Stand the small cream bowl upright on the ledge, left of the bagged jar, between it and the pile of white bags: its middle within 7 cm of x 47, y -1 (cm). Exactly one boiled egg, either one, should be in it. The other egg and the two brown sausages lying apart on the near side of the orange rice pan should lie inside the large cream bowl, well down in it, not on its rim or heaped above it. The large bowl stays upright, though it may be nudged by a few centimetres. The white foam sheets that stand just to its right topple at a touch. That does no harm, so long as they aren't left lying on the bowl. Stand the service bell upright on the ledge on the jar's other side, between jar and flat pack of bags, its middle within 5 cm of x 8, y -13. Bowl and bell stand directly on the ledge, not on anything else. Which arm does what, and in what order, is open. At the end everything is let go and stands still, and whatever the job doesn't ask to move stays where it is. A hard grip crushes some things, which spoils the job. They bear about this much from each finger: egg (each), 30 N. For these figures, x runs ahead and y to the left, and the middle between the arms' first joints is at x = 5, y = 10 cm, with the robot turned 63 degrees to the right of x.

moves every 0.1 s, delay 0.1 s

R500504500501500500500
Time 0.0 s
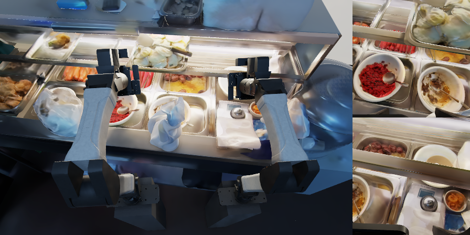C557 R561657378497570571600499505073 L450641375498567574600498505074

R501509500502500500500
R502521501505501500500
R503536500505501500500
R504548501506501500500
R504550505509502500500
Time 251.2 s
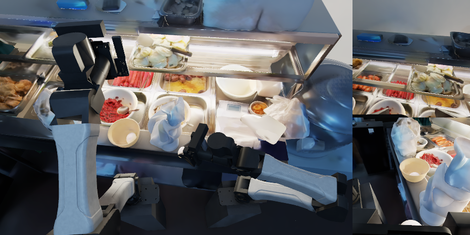C557 R502672323419539543547500588033 L451593363496521598600498504074

R535521513498511496500
R531519515498511496500
R531519520498513497500
R533521523498515497500
R534521525498516497500
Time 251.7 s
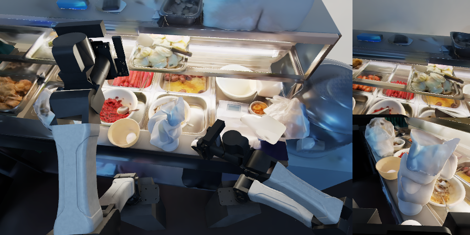C557 R515674332428537559564500577033 L451593363496521598600498504074

R532517526499517498500
R527515524499515499500
R526514526500515500500
R526511531502516501500
R524507531503515501500
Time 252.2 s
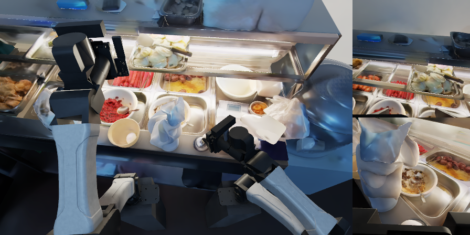C557 R528679342445539574580500560033 L451593363496521598600498504074

R523506533504515502500
R522508537505515502500
R524511539505515502500
R523512541506515502500
R523509543508514503500
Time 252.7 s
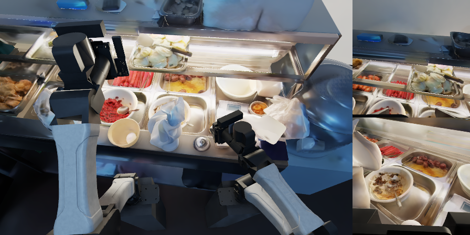C557 R537682355461535585591500541033 L451593363496521598600498504074

R522506545510513503500
R517501535509510503500
R515499535511508503500
R515499537513508503500
R517502540513509503500
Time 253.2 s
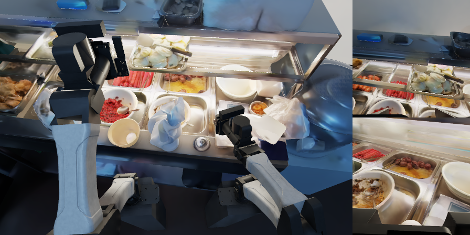C557 R543687369473531591596499529033 L451593363496521598600498504074

R518505541512509503500
R519505542513510503500
R518496537514509503500
R520494537515510503500
R523493539515512503500
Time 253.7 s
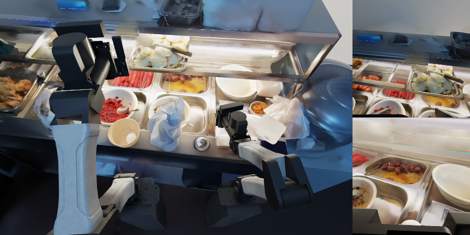C557 R548695383480525595598499521033 L451593363496521598600498504074

R522493537513512502500
R525491541512514502500
R527483546514516502500
R530482549514518503500
R533488547512520502500
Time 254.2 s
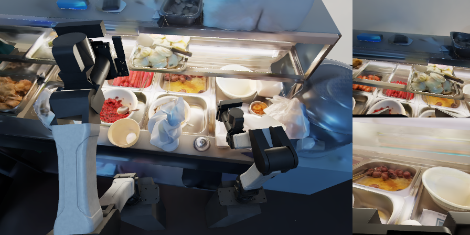C557 R552699397490519598599498510033 L451593363496521598600498504074

R535492544510521503500
R536495543508522503500
R531495531507518503500
R532497531506518503500
R533500532505519503500
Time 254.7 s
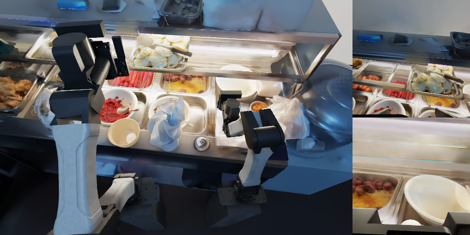C557 R559699412508512599600497492033 L451593363496521598600498504074

R536504539504521503500
R531504528503518503500
R532508526501517503500
R535514526498517504500
R538519532495517504500
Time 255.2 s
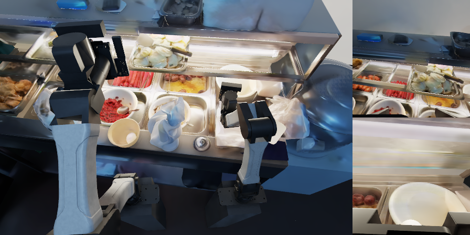C557 R566698426524506597597498476033 L451593363496521598600498504074

R541526530490515506500
R541531527486513507500
R537533520485511507500
R535538518482509508500
R531541516481508508500
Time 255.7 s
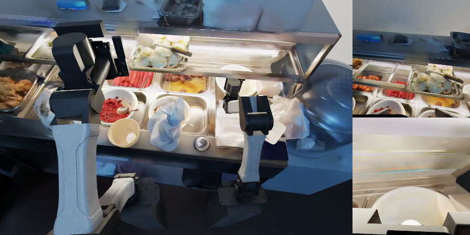C557 R577699441535513593594500465033 L451593363496521598600498504074

R528542514481506508500
R523543508480505509500
R517544503480504509500
R512543500480504510500
R509540498483503509500
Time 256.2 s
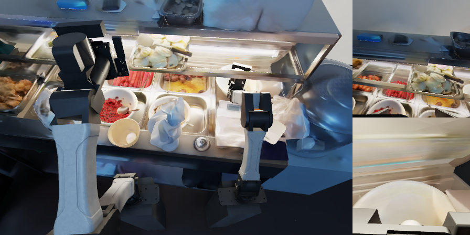C557 R585705448539530587591499459033 L451593363496521598600498504074

R508538496484503508500
R508537494486503507500
R509535495486503507500
R509533495487503507500
R509530496488503507500
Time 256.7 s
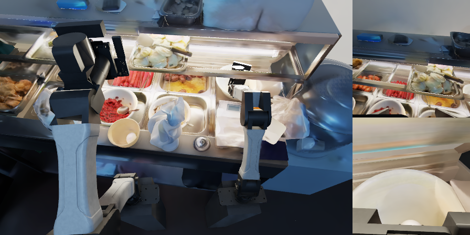C557 R585711449537544582591498459033 L451593363496521598600498504074

R509528495489504507500
R508526494491504506500
R507524494493503505500
R507522494494503504500
R508520495496503503500
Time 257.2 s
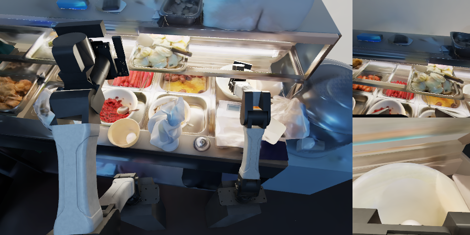C557 R586714448536551578591498459033 L451593363496521598600498504074

R508518497497503503500
R508517497497503503500
R507515498497503502500
R505510498498502501500
R501503499
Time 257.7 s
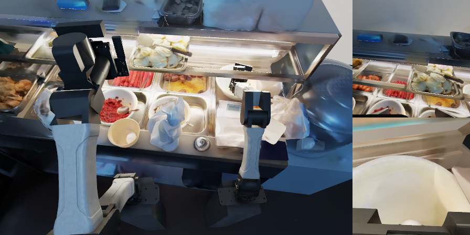C557 R588718447537555575590499457033 L451593363496521598600498504074

R499497501
R499496502
R499496502
R499496501
R499496502
R499497502
R499497501
R499497501
R500497501
R500497501501500500516
R500497501501500500516
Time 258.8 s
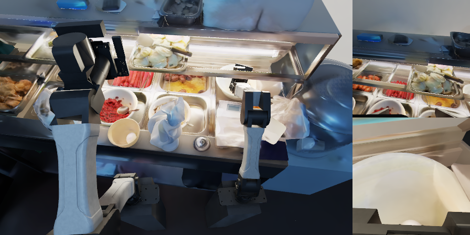C557 R588719447537555575590499456035 L451593363496521598600498504074

R500498501501500500511
R500498501
R500498501
R500498501
R500498501
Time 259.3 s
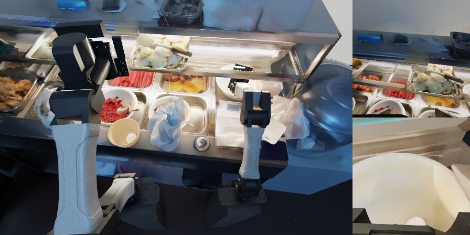C557 R588719447537555575590499456047 L451593363496521598600498504074

R501487507506500499500
R501476513511500499500
R502467518517500498500
R502462519521500498500
R502460519523500497500
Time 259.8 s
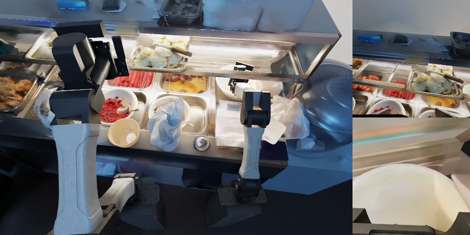C557 R588714452537547580590503457047 L451593363496521598600498504074

R502463516524500497500
R502461511525500497500
R502459509527500497500
R501455503527500497500
R500449500528500497500
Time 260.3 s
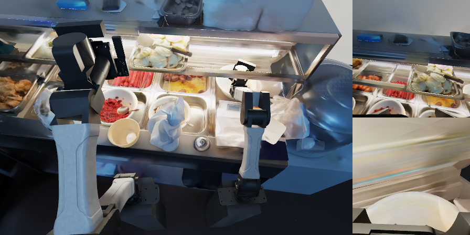C557 R589704458538521590590513459047 L451593363496521598600498504074

R489457490523497497500
R478464483518493496500
R467471477511489496510
R457474476507486495510
R453477477505485494506
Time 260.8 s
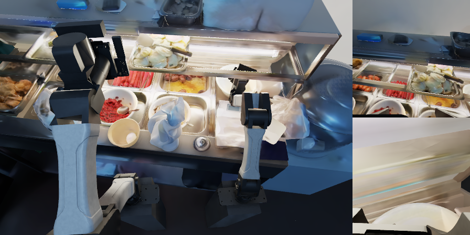C557 R585698454534503594592520466055 L451593363496521598600498504074

R453480477503484494504
R455485476501484493500
R457490474500484493500
R457493473499484493506
R455495472499484493506
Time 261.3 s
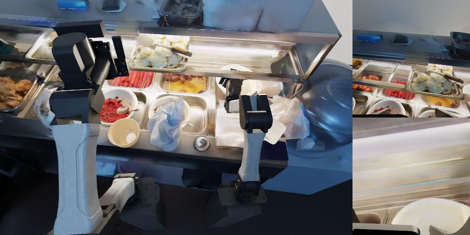C557 R569694445516500599597517484063 L451593363496521598600498504074

R455496473498484493505
R455497473498483494500
R455498473497481494500
R463498476497484495500
R463503477495482496506
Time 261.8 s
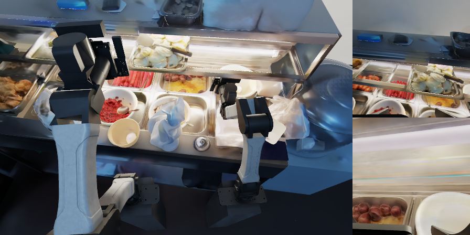C557 R553694436496503600599512504068 L451593363496521598600498504074

R461510477492480496506
R461523476487477497505
R462533476483477497500
R472533479484482497500
R474531479484483497500
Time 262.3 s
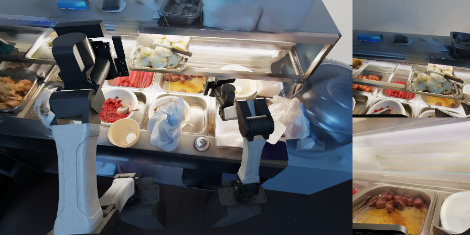C557 R541696431474509596596513525074 L451593363496521598600498504074

R476527481486483498500
R476524483487484498500
R482516487490488498500
R484513489491489498500
R485513490492490498500
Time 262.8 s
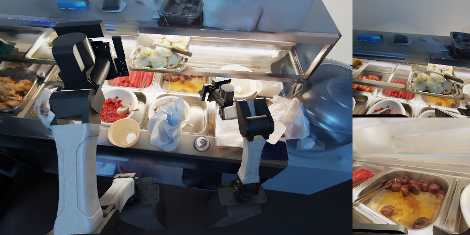C557 R534703426459520589591517538074 L451593363496521598600498504074

R486513490492490498500
R487514490492491498500
R488514491492492498500
R488516491492492498500
R488517491492492498500
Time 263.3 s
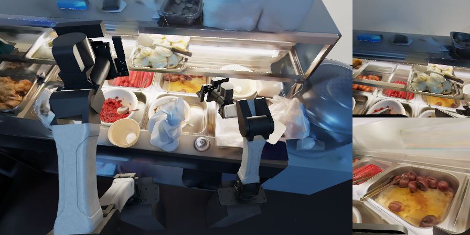C557 R531704425452524585588519544074 L451593363496521598600498504074

R489517491493493498500
R492517491494494498500
R494517492494496498500
R495517493494497498500
R496517493494497498500
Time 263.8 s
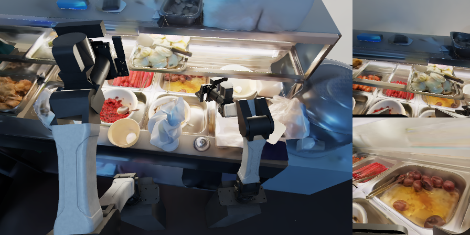C557 R529704425448524582585520548074 L451593363496521598600498504074

R496517494494497498500
R496515495495498498500
R497512496497499498500
R499509497
R500505499
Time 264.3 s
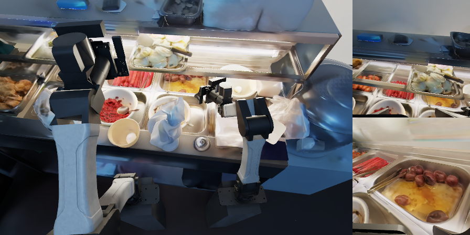C557 R528707423447529580585521549074 L451593363496521598600498504074

R502502500
R502501500
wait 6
R498501502500498501500
R495501504499496501500
R487502510499490503496
R480499516500485504500
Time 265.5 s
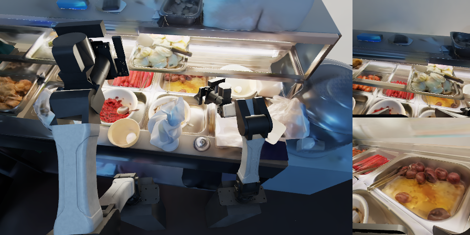C557 R527709423445530578584521550073 L451593363496521598600498504074

R473497520500479505493
R470498518499476506500
R468500514498474506495
R468502508497473505495
R469503502496472504494
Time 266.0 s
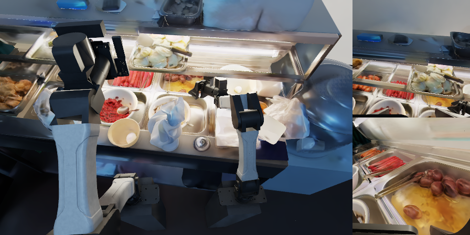C557 R517709433427525563568526569062 L451593363496521598600498504074

R469502497496471504500
R471502493496472503495
R473502490495473503500
R479503487495480502500
R480504486495481501500
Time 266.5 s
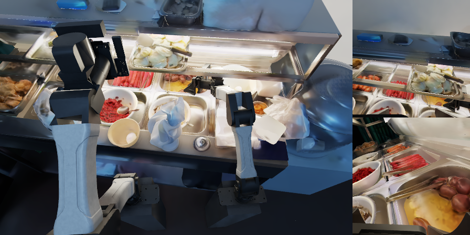C557 R508709437410523538544529585055 L451593363496521598600498504074

R481504486496483500500
R484503490497486499500
R486503489497487498500
R487504489498488496500
R489504491498490497500
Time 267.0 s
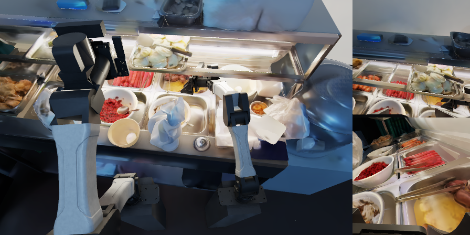C557 R503709435406524523529530591055 L451593363496521598600498504074

R489505489498491495500
R490506489498491494500
R491506490498492494495
R492506489498493494495
R494508488497495495500
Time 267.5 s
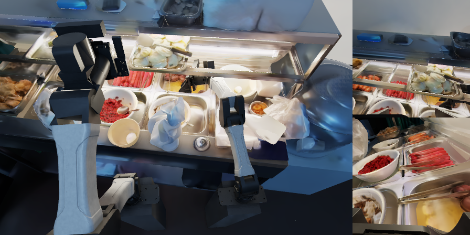C557 R500709435406530514522525594049 L451593363496521598600498504074

R496508490496496496500
R497508492497498498500
R498506495497499498500
R499505494497499499500
R498499497
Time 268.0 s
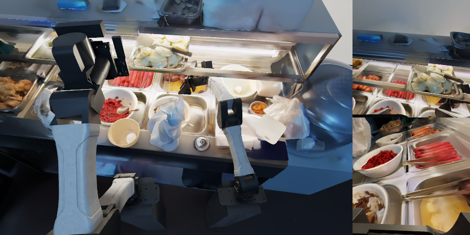C557 R499711433406533510520527594049 L451593363496521598600498504074

R498499499
R498499500
R498499501
hold
hold
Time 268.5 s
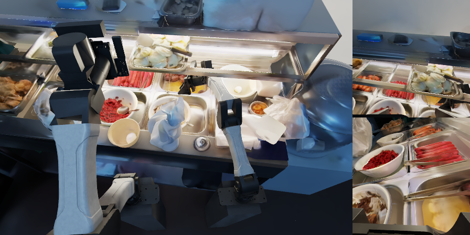C557 R499710432406533509519527594049 L451593363496521598600498504074

R500503500
R501503500
hold
hold
hold
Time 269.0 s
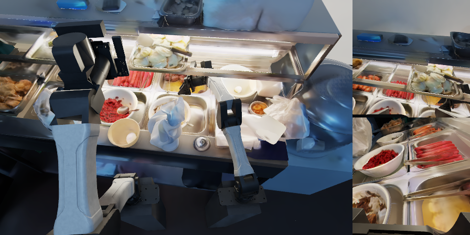C557 R499711432406533509519528594049 L451593363496521598600498504074

hold
R501501500500501498500
R502504499499502497500
R504511498498503493500
R505516497497504490500
R506519496498504487500
R505521496498504485500
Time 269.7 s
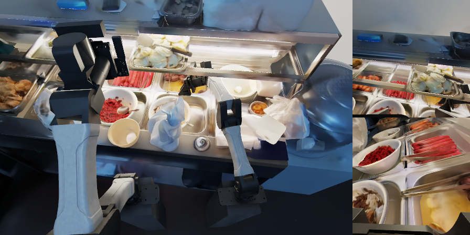C557 R500714432408539511523528593049 L451593363496521598600498504074

R505520496498504485500
R505519497499504486500
R505517500500505487510
R505515503501505488510
R505511505502504490513
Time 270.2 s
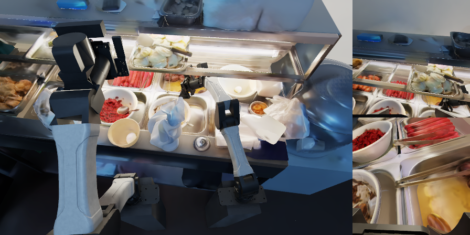C557 R501720431416553514530524592057 L451593363496521598600498504074

R504505508505503491506
R504503510507502493512
R504503510507501494508
R503498508504501500506
R502493508502502504500
